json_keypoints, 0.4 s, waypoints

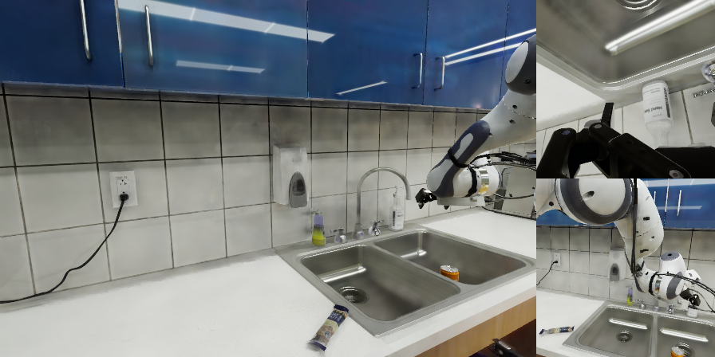R 635 -515 185, 57 -34 -75, 52 86 1, 87. Camera -45 467 450, 92 -38 -13, -39 -92 -3
{"arm": {"points": [566.5, -474.6, 274.5, 607.3, -560.7, 184.0, 662.7, -469.2, 185.1]}}

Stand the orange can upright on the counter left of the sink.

{"arm": {"points": [520.0, -471.7, 156.9, 503.1, -528.7, 39.8, 574.7, -449.7, 39.7]}}
